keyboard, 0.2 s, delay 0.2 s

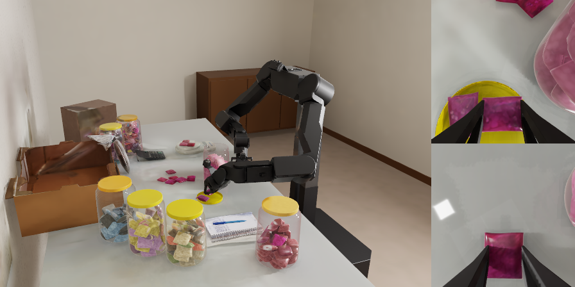R 128 794 1717, 0 89 -46, -100 1 1, 37. L -27 783 1544, -46 78 43, 67 0 74, 41. Camera 809, 0 34 94, 100 0 0

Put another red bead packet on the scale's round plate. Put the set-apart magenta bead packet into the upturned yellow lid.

R> r2 z17 L> a1 r3 z11
